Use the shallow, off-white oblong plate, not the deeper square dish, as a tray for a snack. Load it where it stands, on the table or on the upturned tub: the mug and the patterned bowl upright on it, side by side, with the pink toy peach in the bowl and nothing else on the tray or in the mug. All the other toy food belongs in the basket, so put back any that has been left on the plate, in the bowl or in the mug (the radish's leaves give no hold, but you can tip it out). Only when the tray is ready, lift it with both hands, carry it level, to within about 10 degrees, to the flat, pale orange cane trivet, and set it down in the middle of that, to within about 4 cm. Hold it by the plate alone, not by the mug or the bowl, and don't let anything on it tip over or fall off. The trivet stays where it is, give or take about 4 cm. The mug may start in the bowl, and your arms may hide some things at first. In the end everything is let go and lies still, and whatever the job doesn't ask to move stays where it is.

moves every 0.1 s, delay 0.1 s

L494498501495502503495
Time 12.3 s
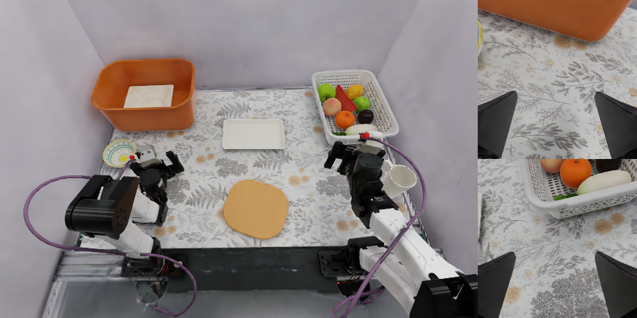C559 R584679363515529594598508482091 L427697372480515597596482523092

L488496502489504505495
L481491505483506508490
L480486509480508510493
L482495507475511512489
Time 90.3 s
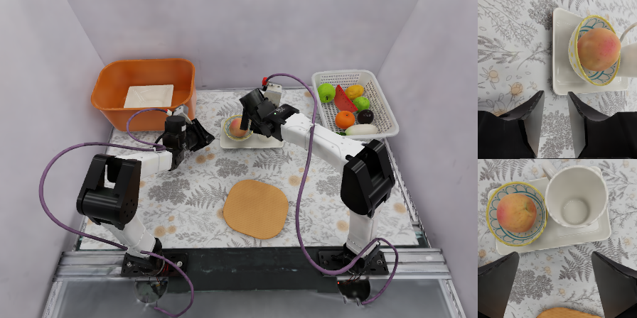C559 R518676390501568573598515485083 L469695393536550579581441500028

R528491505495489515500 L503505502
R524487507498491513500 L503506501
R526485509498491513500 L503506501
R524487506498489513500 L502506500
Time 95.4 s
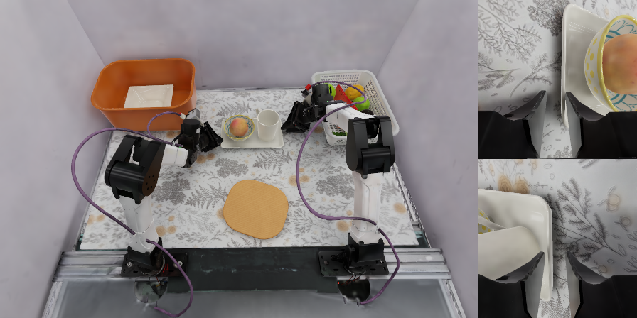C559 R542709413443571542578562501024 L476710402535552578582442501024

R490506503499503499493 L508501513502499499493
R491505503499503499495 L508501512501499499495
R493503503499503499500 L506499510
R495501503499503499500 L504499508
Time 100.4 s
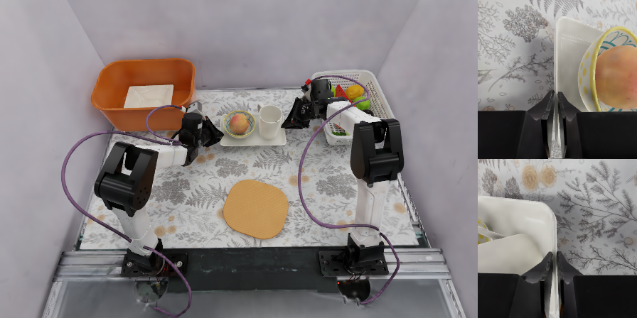C559 R540698408446571545580560501004 L479697400535548581582443498005

R497500502 L501501501
R497501501 L501502501
R497501500 L502502500
R498501500 L502502500
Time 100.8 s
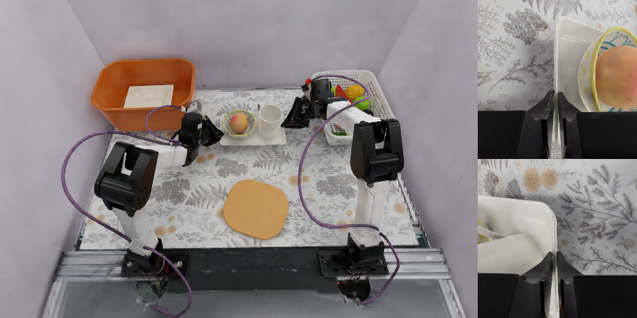C559 R540697409446570546579561501004 L479697400534547582582443498005

R498502499 L502503499
R498502499 L501503499
R498502499 L501503499
R498502499 L502503499
R498502499 L502503499
R498502499 L502503499
R498502499 L501503499
R498502499 L501503499
R498502499 L500503499
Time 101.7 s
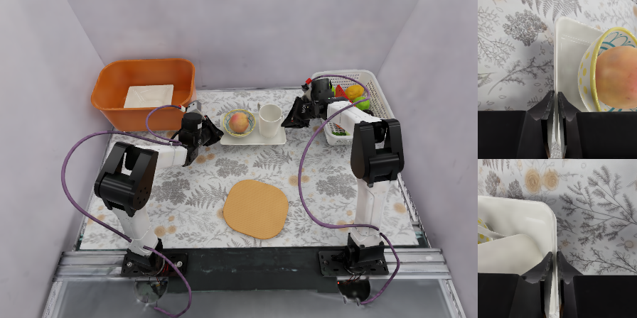C559 R540697409445570546579562501004 L479696400534546582582442498005

R499502499 L501503499
R500503499 L500503499
L500502500
L500501500
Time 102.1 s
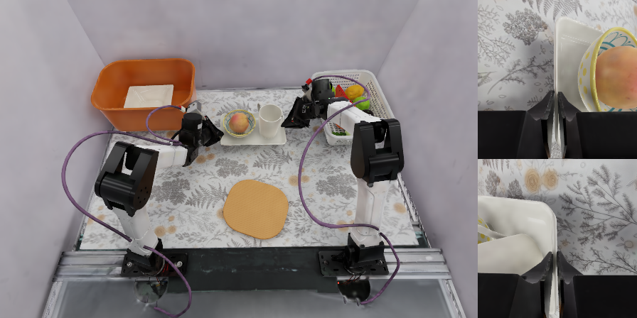C559 R540698409445570546579562501004 L479697400535547581581442499005

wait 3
R500500494 L500500492
R500500487 L501501485
R500500475500498499497 L501501472499499501496
R501498465 L499498462500498501496
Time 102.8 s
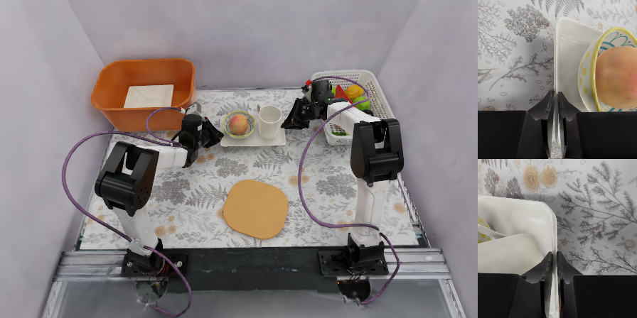C559 R539701406443570543578563500004 L479700397535548580581441500005

R502489460503498498497 L501489455502497501496
R502478462507497498497 L501480456505497501496
R502474477509498498497 L501476472507497501496
R502478478509498498497 L501480472507497501496
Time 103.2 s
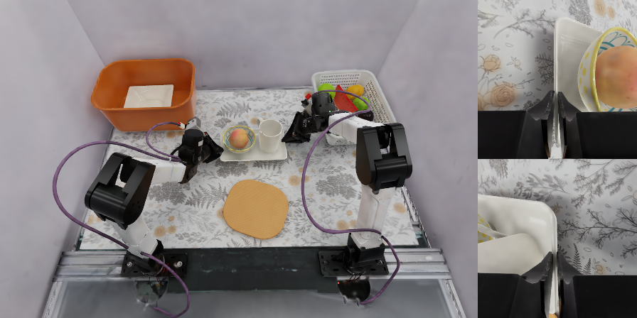C559 R540701392442571540578563500004 L479700382533550580581441504005

R502485473507498498497 L501486468505497501496
R501490475505498498497 L500492470503497502496
R502491470505498498497 L500493465502497501496
R501490470506497498497 L500492464503497501496
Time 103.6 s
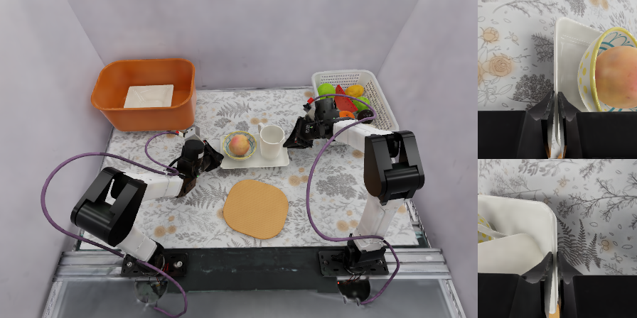C559 R540700386441571540577563502004 L480699374531548582581442504005

R501491473505498498497 L500494469502498502496
R501491470505498497497 L500494465502497501496
R501492470505497498497 L500494464502497502496
R500495472504497498497 L499497467
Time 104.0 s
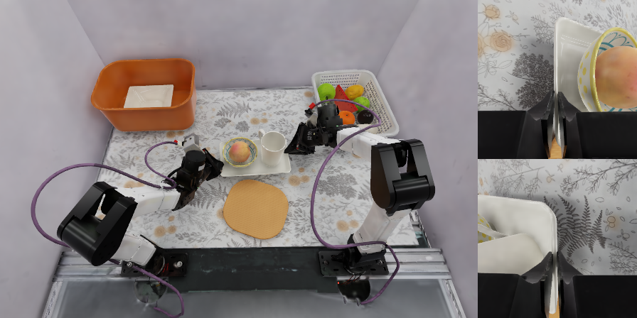C559 R540699377440570540577563504004 L480698364528546584581442505005

R500496468503497498497 L499499464500497502496
R500496467504497497497 L499500462500497502496
R501498471503498497497 L499502467
R500498467503497497497 L498502463499498502496
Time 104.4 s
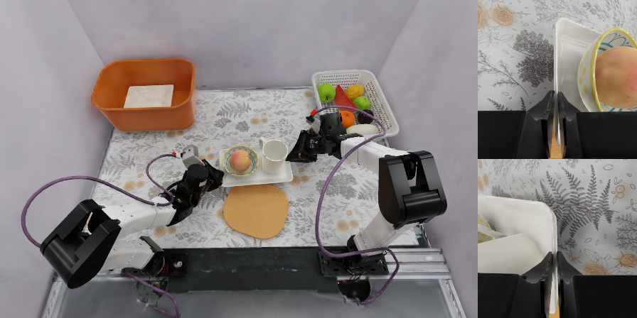C559 R540698367439570539577564506004 L481697353526545585581441506005

R499499466503497497497 L498502461499498502496
R500501470502497497497 L498504466498498502496
R500501466502497497497 L498505462498498503496
R500502465502497497497 L498505461498497503496
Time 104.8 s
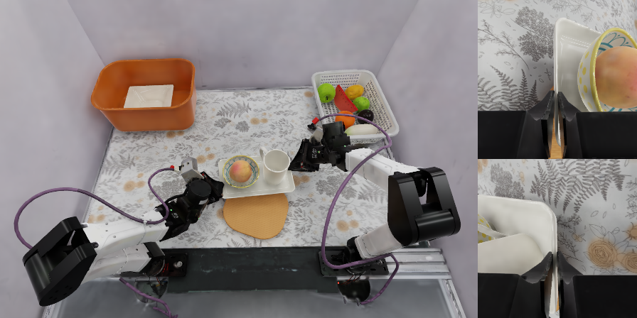C559 R540697358439569538577563509004 L481696343524544586581441507005

R500503469502497497497 L498506466498498503496
R499504465502497498497 L497507462498498503496
R498504464501497498497 L497507461498497503496
R498510461501497498497 L497512457498497503496
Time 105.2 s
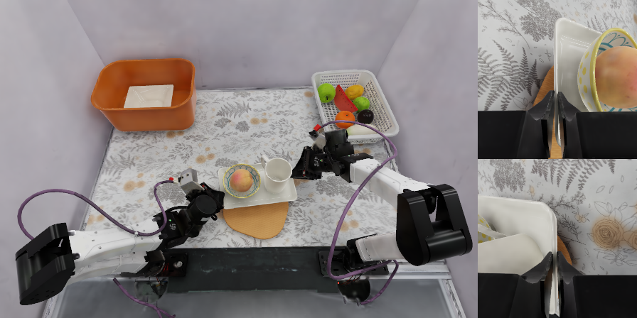C559 R541697350438569538577563511004 L482696334523544587581441508005

R498513463501497498497 L495515461498498503496
R497511475 L494512474498498503496
R497515482 L494514483499498503496
R497516488 L494516489499498503496
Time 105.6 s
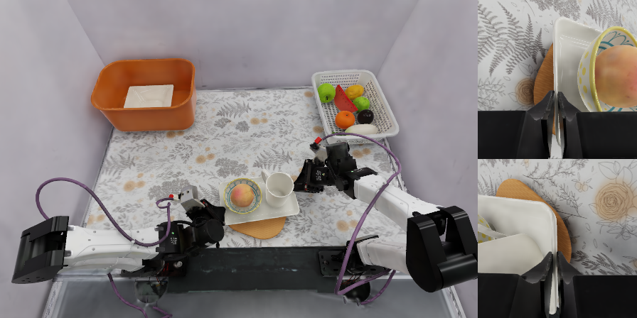C559 R541700341438570536577562512004 L483700323523546586580441510005

R497515490 L495515492500498503496
R496514493501499499497 L494514495501498503496
R496512497 L494512498502498502496
R496512499 L494511501502498503496
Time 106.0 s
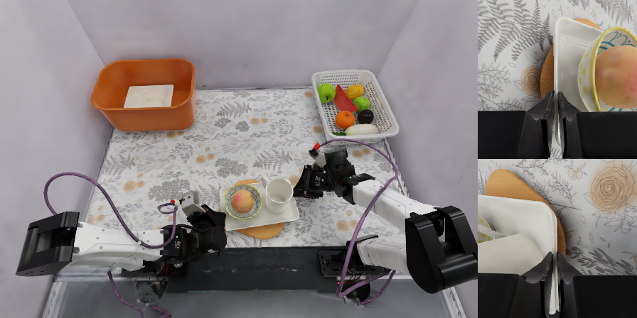C559 R541704339439571536578562511004 L483704321523548584580441512005

R496513499 L494510501502499503496
R496513499500499500497 L494510501502499503496
R496514498 L494510501502499503496
R497514498 L494511501502499503496
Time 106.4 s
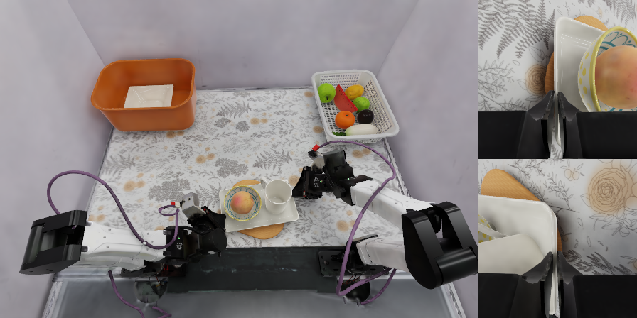C559 R541706339439571535578562511004 L482707321523549584580441513005

R498512498 L495508501502500504496
R498509497 L495505501502500504496
R498509495 L495505500501501504496
R499509494 L495505499500501504496
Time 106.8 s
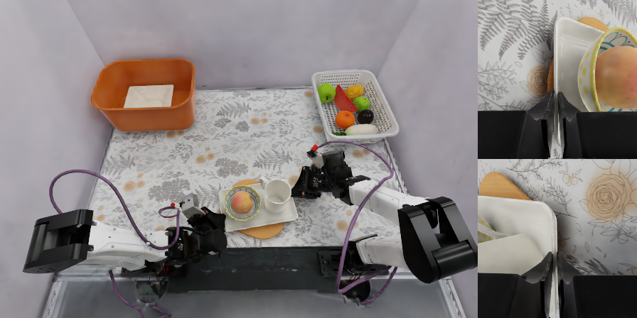C559 R540707340439570536578562512004 L482707322522547585579440513005

R499509493 L495505499500501504496
R499509493 L495506499500501504496
R499509493 L495506499500501504496
R499509493 L495506499500501504496
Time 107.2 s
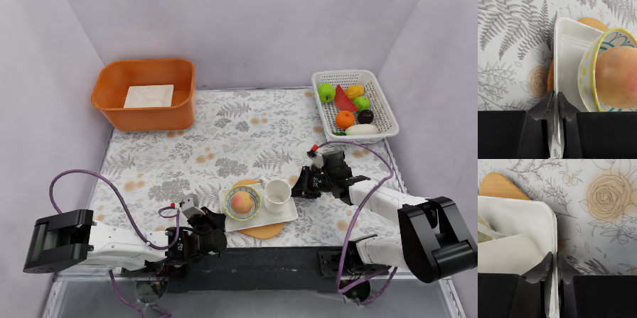C559 R540707340439570537578562512004 L482707322522547585579440513005

R499507494499500499514 L497504499500501504514
R499506495499500499505 L498502500500500503500
R499506495499500499512 L498502500500500503511
R501509494 L493506499500500506500
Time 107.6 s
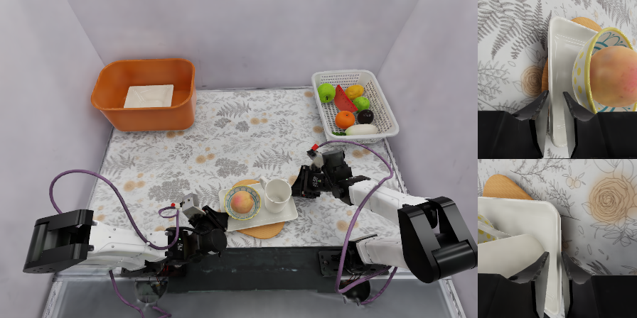C559 R540706341438569537577563512014 L484706322524546585577437512018

R501508493498499498506 L493506499500500506500
R502510493498499497500 L492506500500500507500
R502510492498499497500 L492506500500500507500
R502510492498499497500 L492506500500500507500
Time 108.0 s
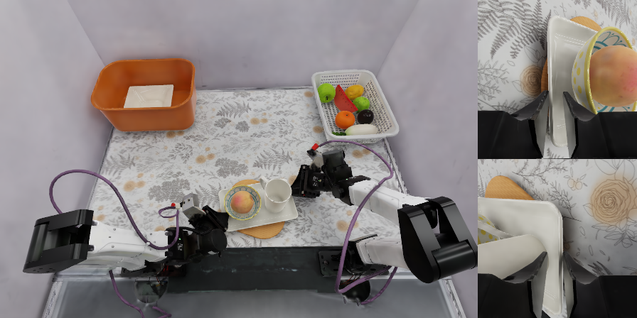C559 R539706341437568537576563513018 L484706322524546585577437512017

R502510492498499497500 L492506500500500506500
R502510493498499497506 L493505500500500506505
R503510493498499497505 L493505500500500506505
R504510493498500497500 L493505500500500506500
R506510494497501497500 L492506499500500506500
R506509495497501497500 L492506499500500506500
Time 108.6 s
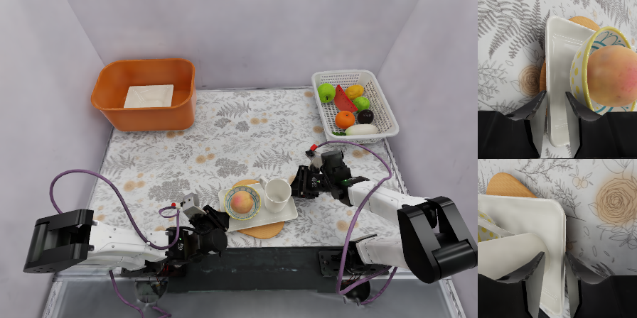C559 R538707339436568536576564514023 L484706322524546585577437512022

R506506499498502497500 L493506499500500505500
R512499501499502497500 L489498499500500504500
R517493502499502497500 L485491498
R523478503499501497500 L482475498
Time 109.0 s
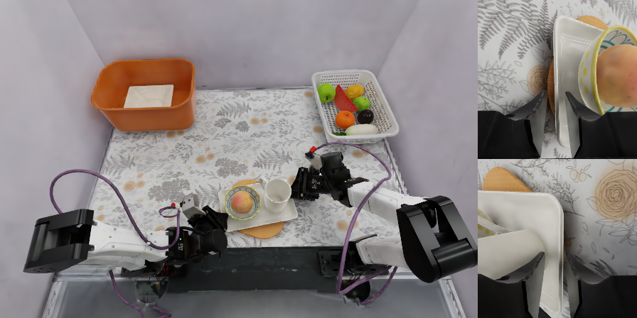C559 R540708338437570535577563512023 L481706321522548585579441513022

R525461506 L481464498
R523442508503498500500 L482454498
R522435504503497500500 L480452497500500506500
R518448496499497500500 L481464497499500509500
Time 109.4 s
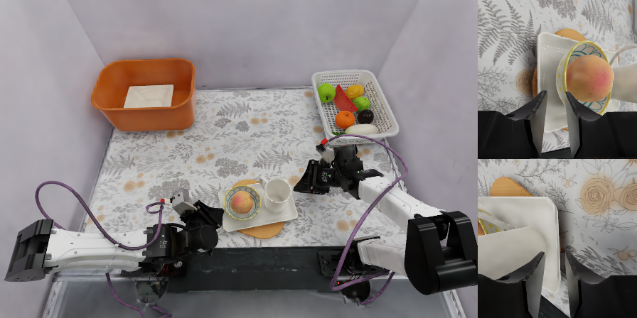C559 R548692343439568539577562512023 L480687321526545586574434512022

R514462491497497499500 L481477497499500510500
R508480488496497499500 L484495498499500510500
R505489489496497499500 L488502499500500507500
R503491494 L492504500500500505500
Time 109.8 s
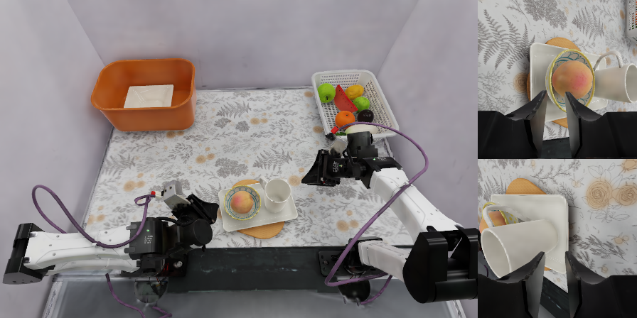C559 R550687341439571535578562511023 L476683320523547585578439512022

R502490498 L495502500
R502489502 L497501500
R502490503
R502491503503500501500
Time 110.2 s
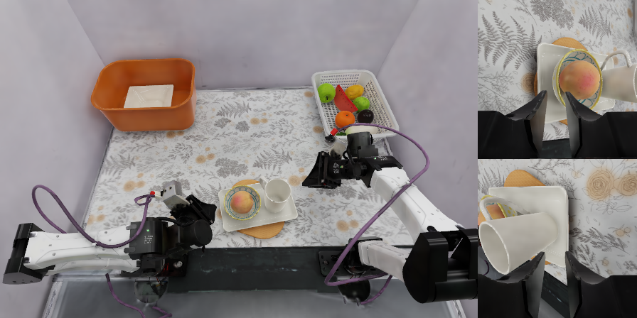C559 R551686340439571534578562511023 L475684320522548585579441513022

R501494501
R500497499
R500498500
hold
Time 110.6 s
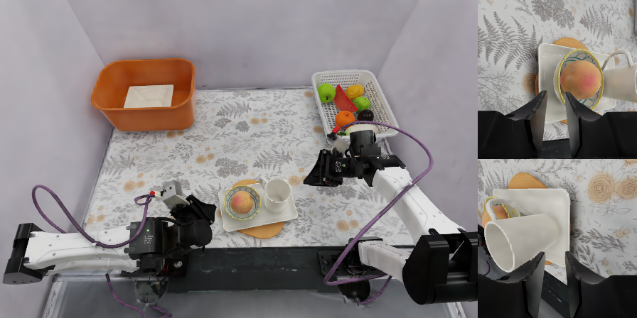C559 R551685341438570535577562512023 L475684320522548585580441512022

hold
hold
hold
hold
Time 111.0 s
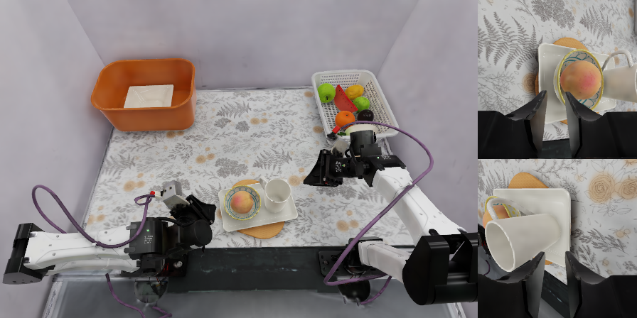C559 R551685341438570535577562513023 L475684320522548585580441512022

hold
hold
hold
hold
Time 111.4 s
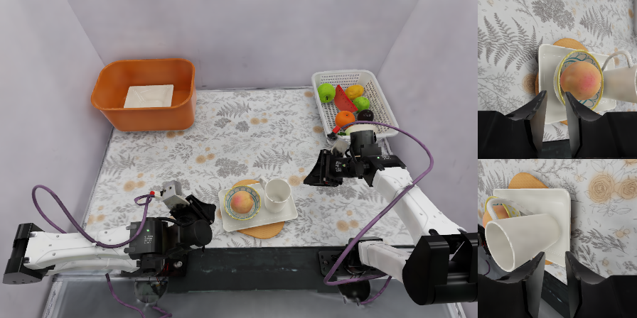C559 R551685341438570535577562512023 L475684321522547585580441512022

hold
hold
hold
hold
